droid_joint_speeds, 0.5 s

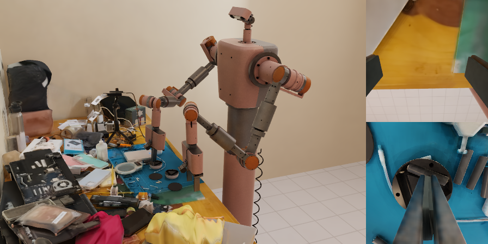R joints 149 -107 -129 -49 23 102 28, 485 -12 49, 8 -1 -100, 23 -97 3, 0. L joints -114 -84 104 -110 -14 133 -18, 442 414 125, -3 1 -100, -4 -100 -1, 78. Camera 947 1674 881, -32 -88 -34, -94 34 0

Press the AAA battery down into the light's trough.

[0.09, 0.11, -0.42, -0.15, 0.30, -0.12, -1.38, 1.00, 0.00, 0.00, 0.00, 0.00, 0.00, 0.00, 0.00, 0.00]
